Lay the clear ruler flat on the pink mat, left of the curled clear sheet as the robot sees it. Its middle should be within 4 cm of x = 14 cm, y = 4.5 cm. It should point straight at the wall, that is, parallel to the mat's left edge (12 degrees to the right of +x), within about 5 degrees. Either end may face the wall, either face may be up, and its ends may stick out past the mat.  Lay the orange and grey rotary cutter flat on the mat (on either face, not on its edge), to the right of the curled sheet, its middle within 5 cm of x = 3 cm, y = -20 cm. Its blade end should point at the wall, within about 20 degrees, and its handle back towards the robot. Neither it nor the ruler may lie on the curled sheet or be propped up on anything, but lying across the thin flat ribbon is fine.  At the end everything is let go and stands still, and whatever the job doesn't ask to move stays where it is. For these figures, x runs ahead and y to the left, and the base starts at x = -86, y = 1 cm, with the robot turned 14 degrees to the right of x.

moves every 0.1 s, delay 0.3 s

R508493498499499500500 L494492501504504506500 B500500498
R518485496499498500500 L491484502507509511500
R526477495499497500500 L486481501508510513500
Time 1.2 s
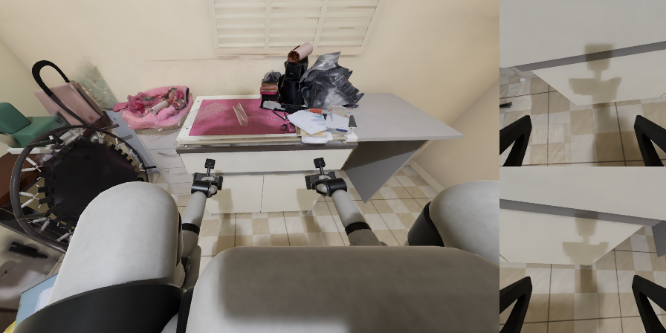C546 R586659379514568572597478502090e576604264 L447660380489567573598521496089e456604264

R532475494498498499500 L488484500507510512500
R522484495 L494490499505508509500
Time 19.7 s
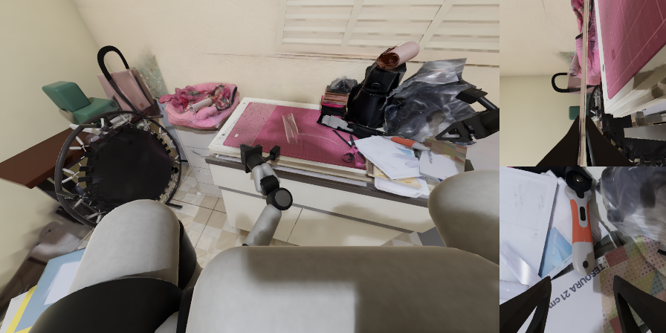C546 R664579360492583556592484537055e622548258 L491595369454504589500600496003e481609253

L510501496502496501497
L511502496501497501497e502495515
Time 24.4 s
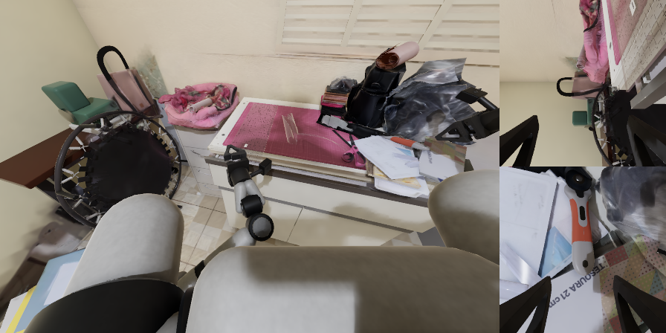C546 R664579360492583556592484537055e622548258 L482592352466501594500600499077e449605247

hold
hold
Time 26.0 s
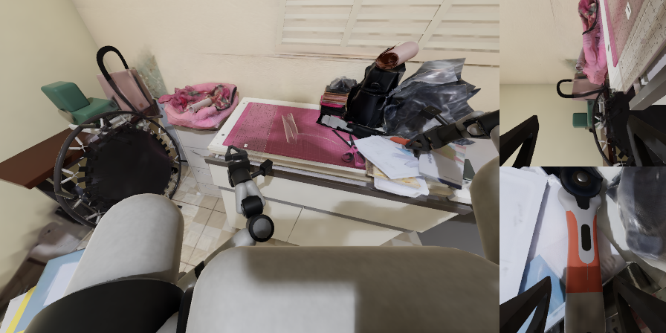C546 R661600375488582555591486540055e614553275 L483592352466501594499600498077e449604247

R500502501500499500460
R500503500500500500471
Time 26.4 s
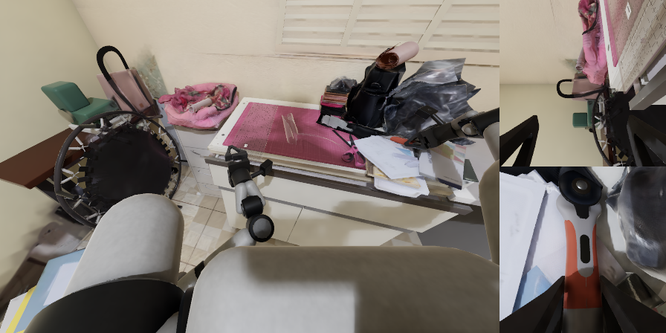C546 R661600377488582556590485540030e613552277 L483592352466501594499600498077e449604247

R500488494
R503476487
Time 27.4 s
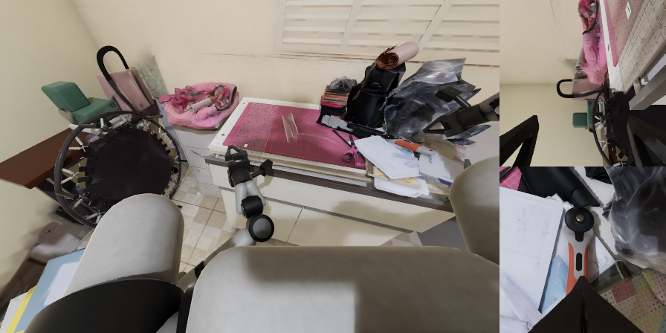C546 R658582370489581558590483541000e620548265 L483592352466501594499600498077e449604247

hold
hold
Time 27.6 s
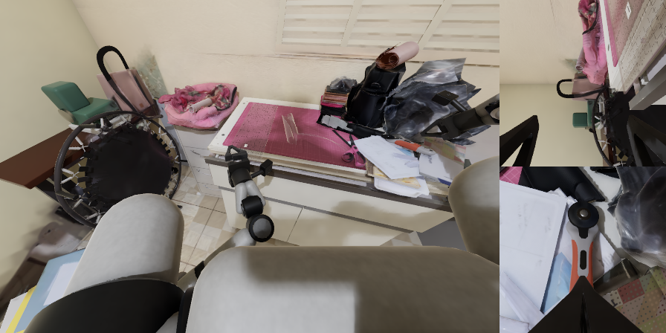C546 R657585370488582556590485541000e620548265 L483592352466501594499600498077e449604247

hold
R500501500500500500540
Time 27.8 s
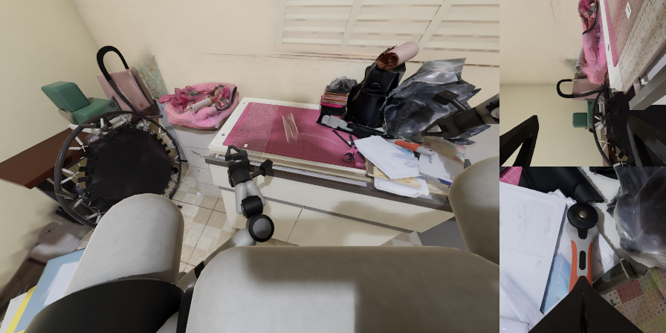C546 R657584370488582556590485541000e620548265 L483592352466501594499600498077e449604247

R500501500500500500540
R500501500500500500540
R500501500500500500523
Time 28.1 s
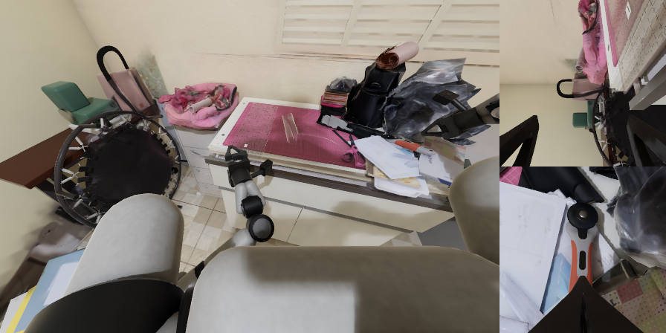C546 R657584370488582556590485541004e620548265 L483592352466501594499600498077e449604247

R500501500500500500510
hold
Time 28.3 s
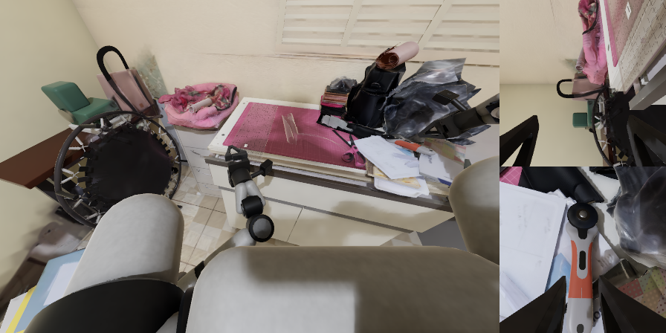C546 R657584370488582556590485541035e620548265 L483592352466501594499600498077e449604247

hold
hold
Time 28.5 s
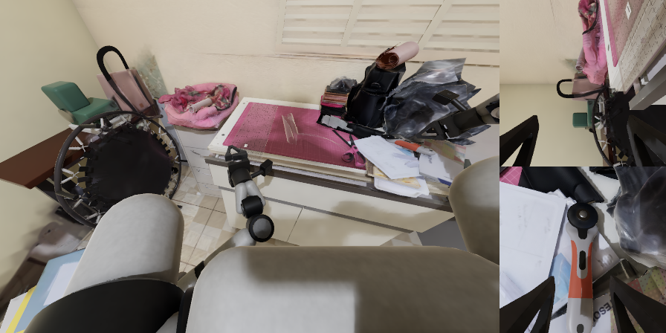C546 R657584370488582556590485541049e620548265 L483592352466501594499600498077e449604247

hold
hold
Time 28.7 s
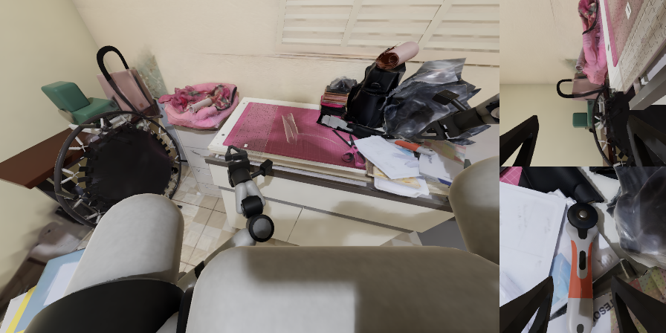C546 R657584370488582556590485541051e620548265 L483592352466501594499600498077e449604247

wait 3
R501513501501501500500
R502525503502502501500
R501533504
R501532503
R503528504
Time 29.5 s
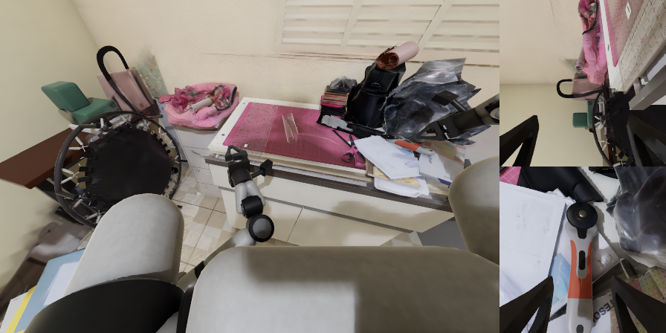C546 R658586370489581557590484540051e619549265 L483592352466501594499600498077e449604247

R503527504
R501520503
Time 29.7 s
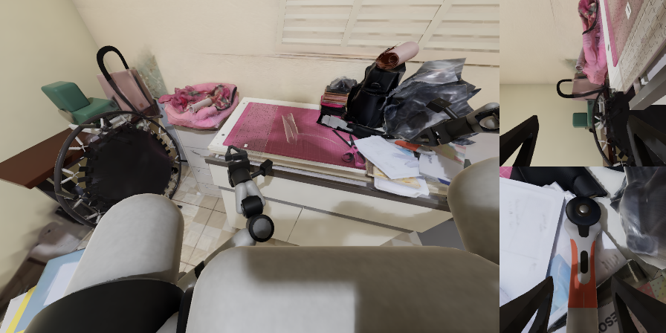C546 R658592371488581558591485539051e619553266 L483592352466501594499600498077e449604247

R500510504
R501503503502500499460
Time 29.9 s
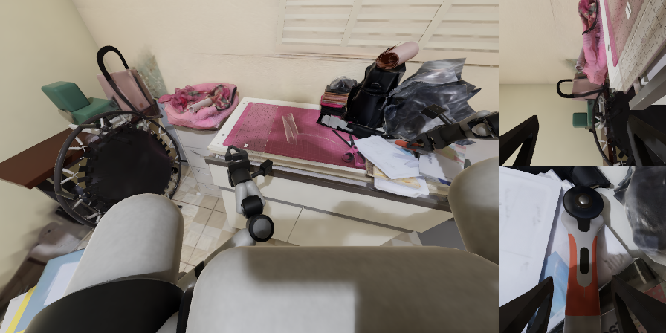C546 R659598371488581557591486539051e618555267 L483592352466501594499600498077e449604247

R501501502501500499460
R500501501501500500462
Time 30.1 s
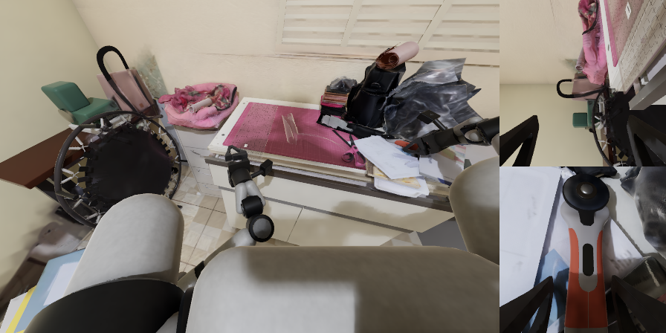C546 R658602371488581557591486539051e617556268 L483592352466501594499600498077e449604247

R500500501501500500472
R499501501501500500472
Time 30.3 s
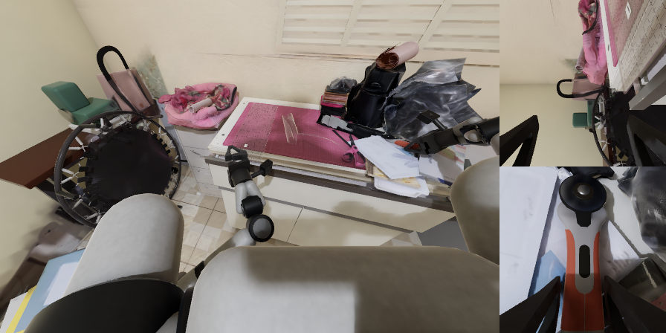C546 R659602372489581558591485539038e617556268 L483592352466501594499600498077e449604247

R500501501501500500472
R501488495
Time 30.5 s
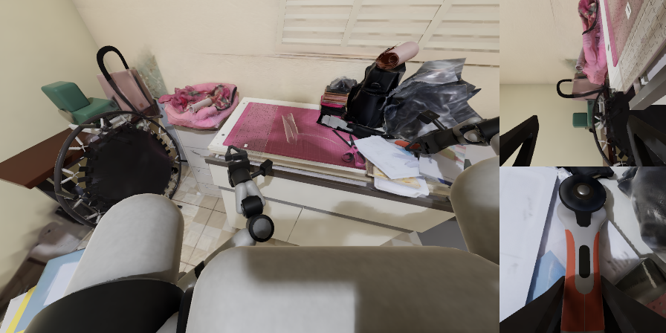C546 R659602372489581558591485539029e617556268 L483592352466501594499600498077e449604247

R502475488
R496461482
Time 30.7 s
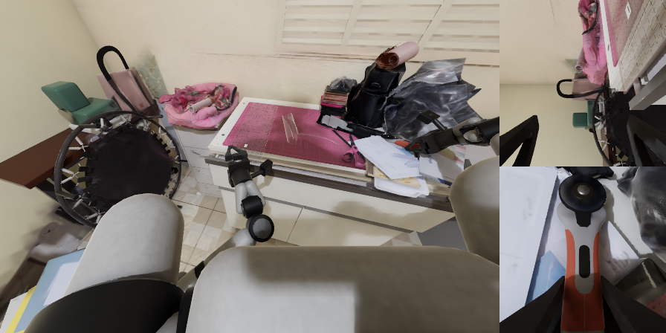C546 R659602372489581558591485539029e617557268 L483592352466501594499600498077e449604247

R489454480
R489474487
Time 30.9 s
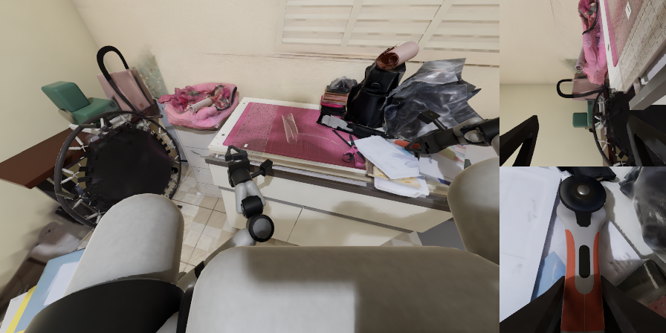C546 R658601372488580558591485539029e617557267 L483592352466501594499600498077e449604247

R496497493
R497512496497500501490
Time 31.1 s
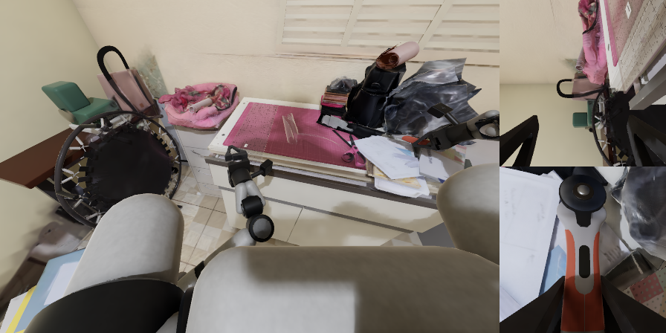C546 R658591367489579560591484537029e620554261 L483592352466501594499600498077e449604247

R497508498
R498502500
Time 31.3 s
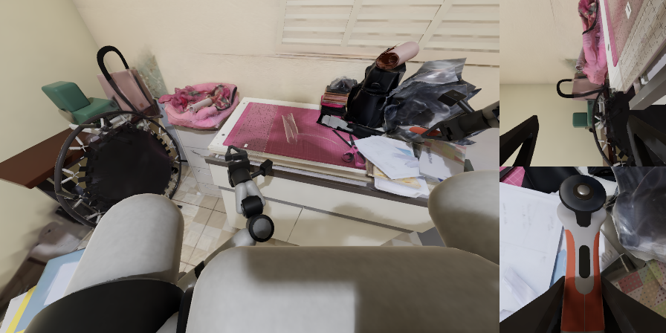C546 R657583366491579561591482538029e621552258 L483592352466501594499600498077e449604247

R499499501
R499500500
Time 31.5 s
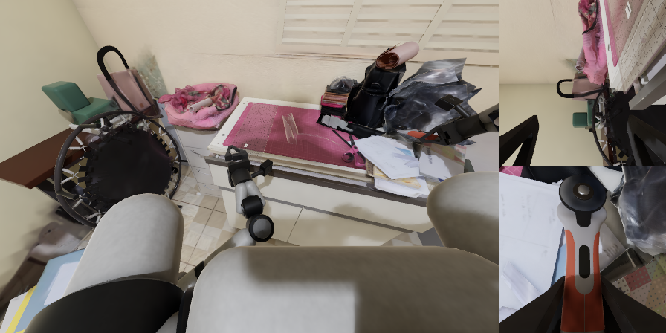C546 R657587365490580559591483538029e621553258 L483592352466501594499600498077e449604247

R499502499
R500502499
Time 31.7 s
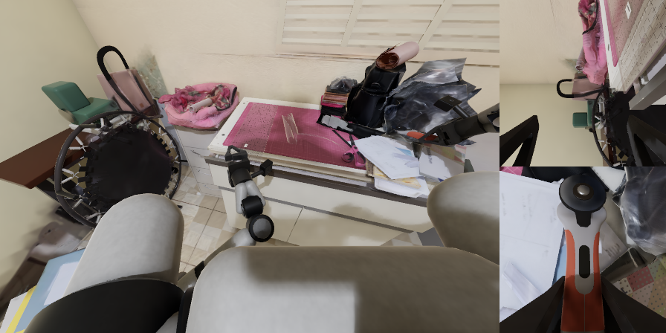C546 R656586365490580559591483538029e621553258 L483592352466501594499600498077e449604247

R499502500
hold
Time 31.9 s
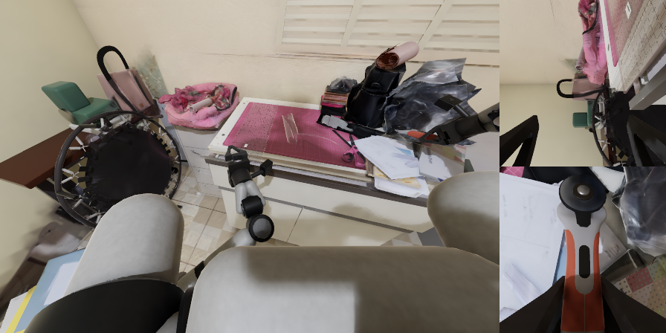C546 R656586365490580559591484538029e621553258 L483592352466501594499600498077e449604247

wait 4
R486502504501502500490
R473503507502505500490
R465502511504506500490
R467504510504507500490
R466502511505507500490
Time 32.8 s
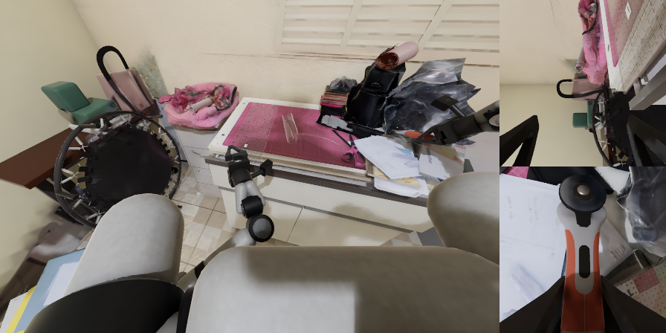C546 R654587365490581558591485538029e621553258 L483592352466501594499600498077e449604247

R479499508504505500490
R479500508504505500490
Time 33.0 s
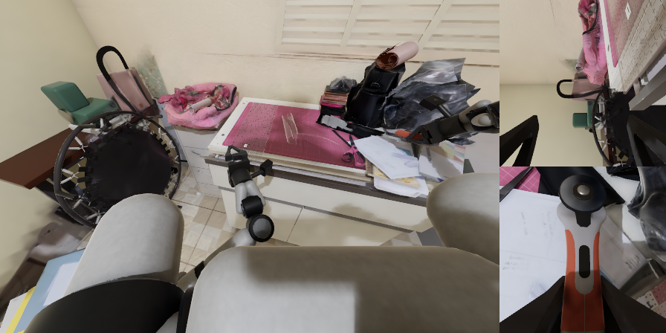C546 R645587368493580560593484532029e620557258 L483592352466501594499600498077e449604247

R474498510504507498490
R463499513505507499490
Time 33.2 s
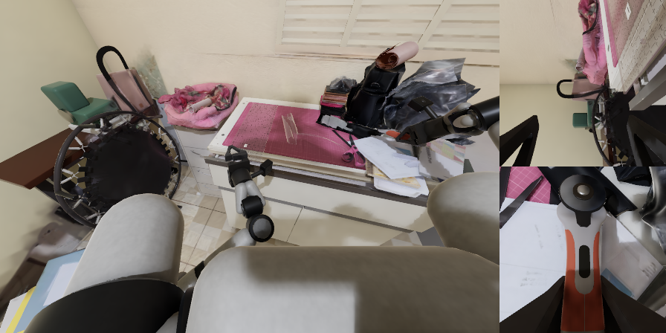C546 R640589369495579562594483529029e619561259 L483592352466501594499600498077e449604247

R477501509503504500490
R479499509503505500490
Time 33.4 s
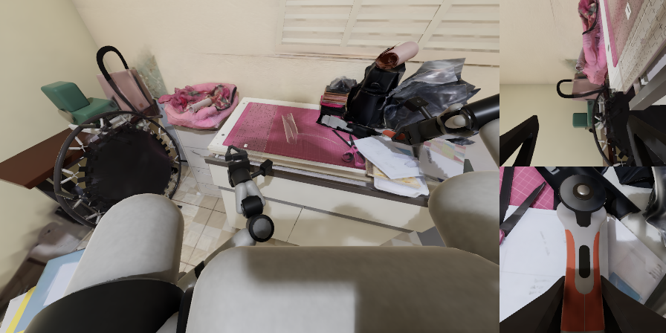C546 R635589370499577564596482524029e617565260 L483592352466501594499600498077e449604247

R476498510504507498490
R464497513505507499490
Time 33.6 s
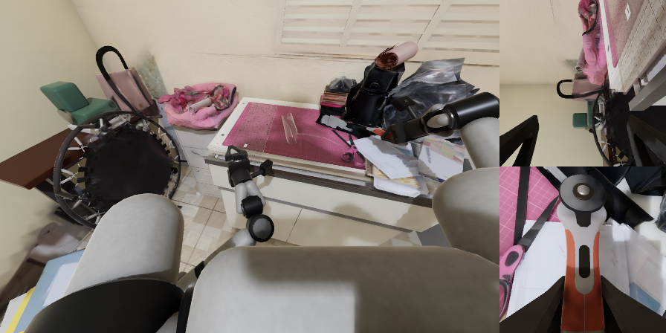C546 R627590372500576565596483520029e615569263 L483592352466501594499600498077e449604247

R476501508503504500490
R479499508503505499490
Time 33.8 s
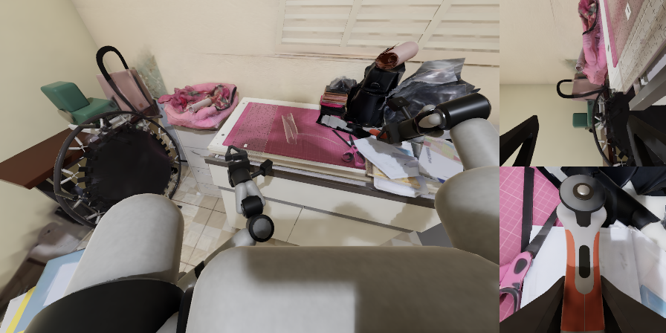C546 R624590374504575566597482516029e612572265 L483592352466501594499600498077e449604247

R476498510504507498490
R463499513505507499490
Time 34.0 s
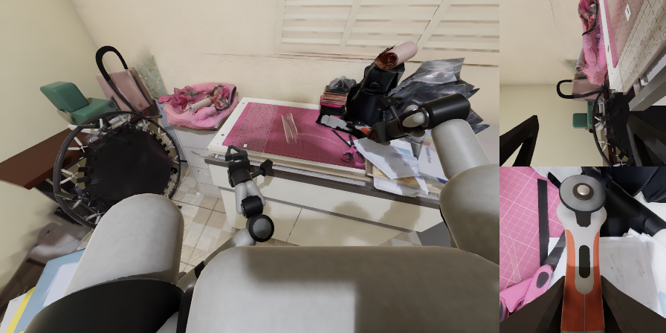C546 R616591376505574567598482512029e608576268 L483592352466501594499600498077e449604246

R475500508503504500490
R478498508504505500490e480511512
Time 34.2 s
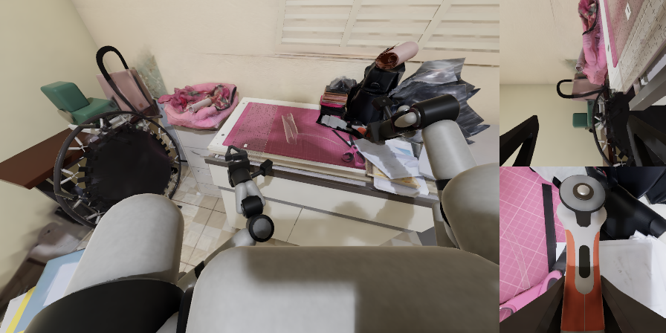C546 R613590377510573568598480508029e604579271 L483592352466501594499600498077e449604247

R476497510504508499490
R463500512504507500490
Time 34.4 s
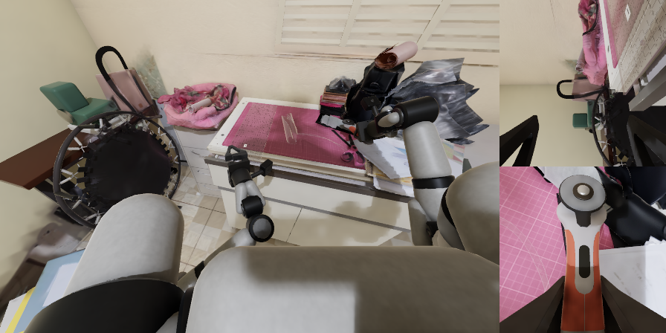C546 R607591379512572569598480505029e599583274 L483592352466501594499600498077e449604247

R475502508502504500490
R480501507503505500490
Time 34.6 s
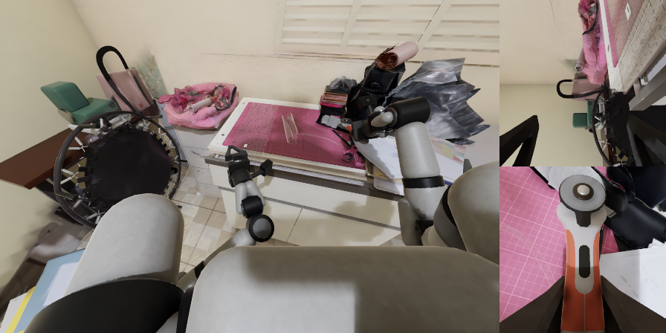C546 R602590380516570570598478499029e594586276 L483592352466501594499600498077e449604247

R477501508504508499490
R464504511504507500490
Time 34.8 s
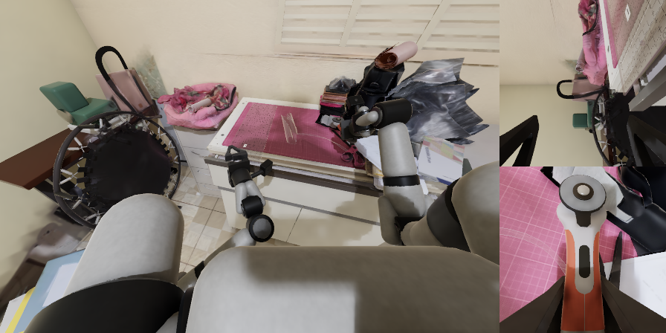C546 R593591382517569571598480497029e587588279 L483592352466501594499600498077e449604246

R475505507502504501490
R484510506501505500490e467510503
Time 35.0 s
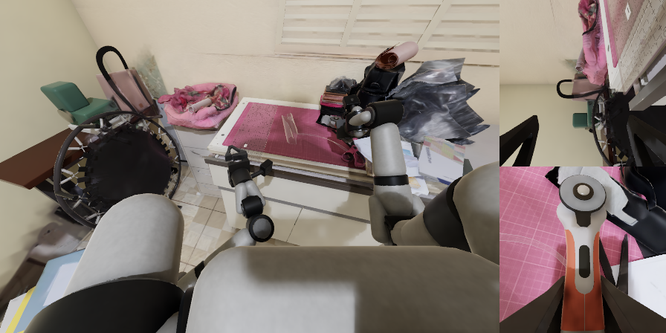C546 R592591383520568571597479493029e584590281 L483592352466501594499600498077e449604247

R485514506502507498490e463511501
R477515505
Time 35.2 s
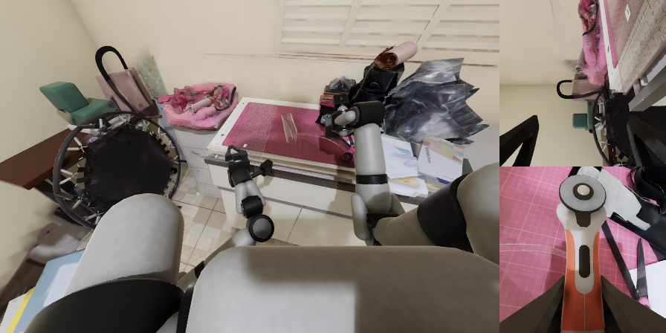C546 R582591386522565572597479489029e574592283 L483592352466501594499600498077e449604246

R486517503
R501516502501503499490
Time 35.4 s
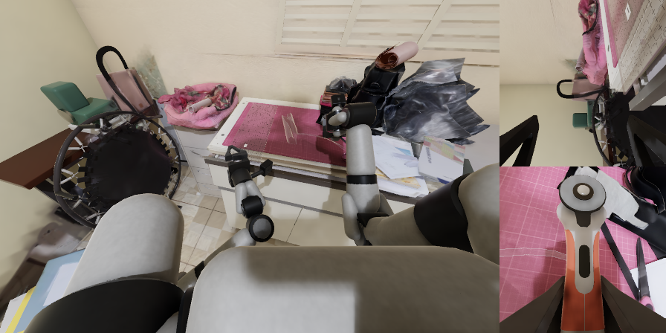C546 R582592387528564572596477483029e569593284 L483592352466501594499600498077e449604247

R498517502501503499490e482508494
R499513500e482507496
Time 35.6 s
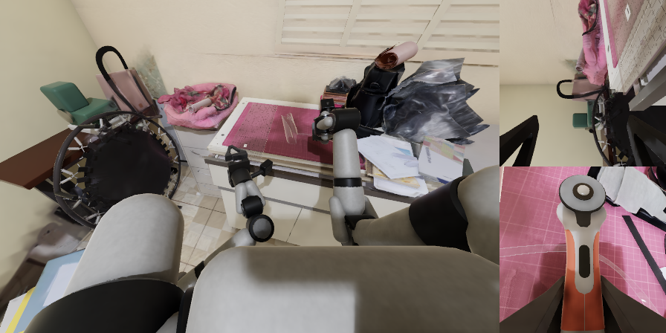C546 R575596388525564572597480484029e563595284 L483592352466501594499600498077e449604246

R494512501
R496510502
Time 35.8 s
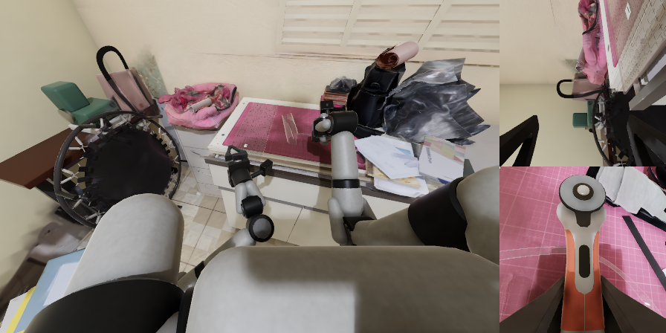C546 R576597388528563572596479481029e561596283 L483592352466501594499600498077e449604247

R498510502
R498509501
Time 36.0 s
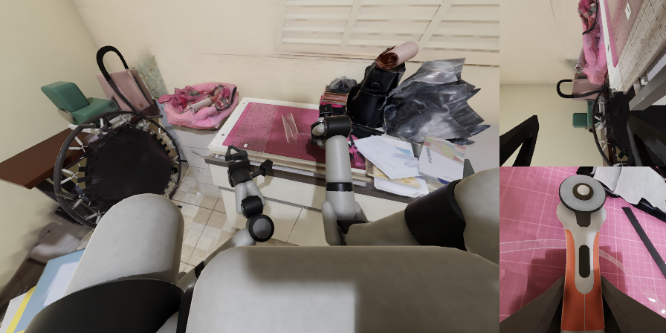C546 R576601388529564572596478480029e558597282 L483592352466501594499600498077e449604247

R499510500e488504497
R499509501e486504497
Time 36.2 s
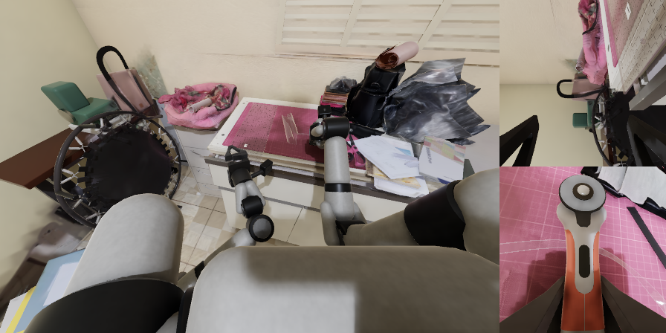C546 R575601388528563572596479481029e558598282 L483592352466501594499600498077e449604247

R496510501
R496507501
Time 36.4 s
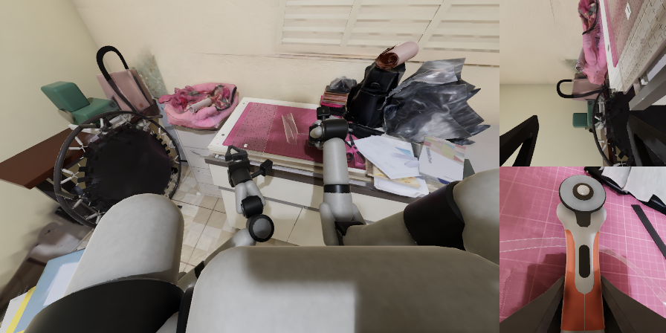C546 R575603388529563572596479481029e557598281 L483592352466501594499600498077e449604247

R499504501
hold
